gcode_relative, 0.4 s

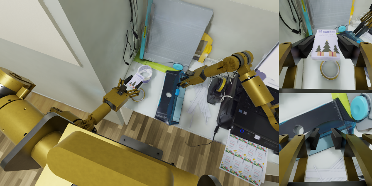R 512 -102 65, 10 36 -93, 96 -26 0, 29. L 379 132 168, 88 -22 -43, -24 -97 1, 54. Camera 18 -27 989, 34 13 -93, 36 -93 0

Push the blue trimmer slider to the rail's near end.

T1 G91 G1 X0.0 Y0.0 Z0.0 A0.0 B0.0 C0.0 S29.7
T2 G91 G1 X78.3 Y-14.4 Z-23.7 A0.8 B-0.7 C2.5 S12.9
